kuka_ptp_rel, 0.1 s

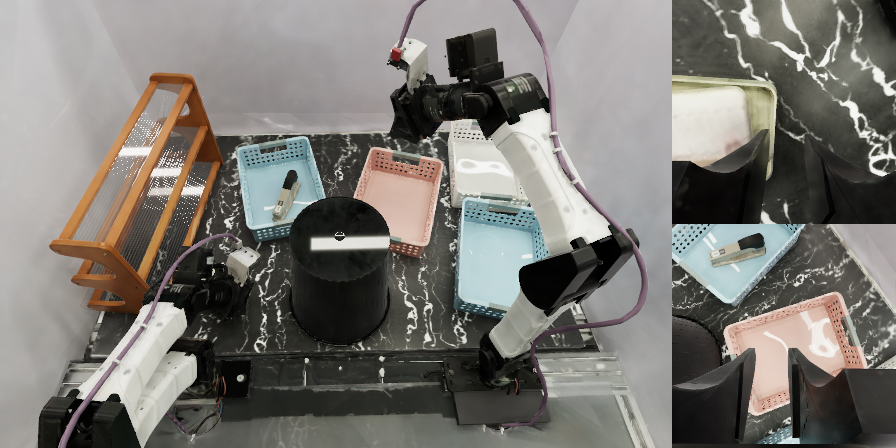R joints 20 94 114 -56 -23 -23, 375 -105 365, 56 62 -55, 79 -61 12, 27. L joints -7 43 17 -34 18 25, 160 245 31, 44 -36 -82, -60 -80 3, 26. Camera -199 21 864, 57 0 -82, -2 -100 -1

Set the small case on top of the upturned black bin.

R: GRIP(26.2)
L: PTP_REL {A1 -0.11, A2 0.46, A3 0.21, A4 0.07, A5 0.12, A6 0.09}
L: GRIP(25.8)
